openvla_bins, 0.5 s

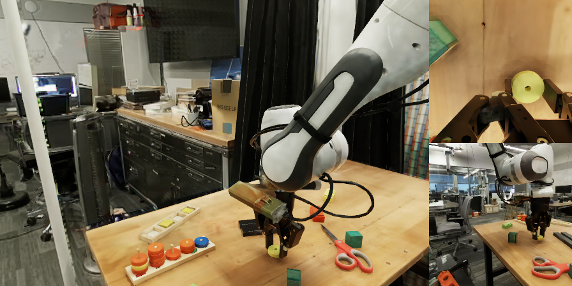R 148 253 696, 2 97 26, -58 -20 79, 36. Camera 447, -2 -97 -25

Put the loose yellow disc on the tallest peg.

98 93 113 132 126 137 0
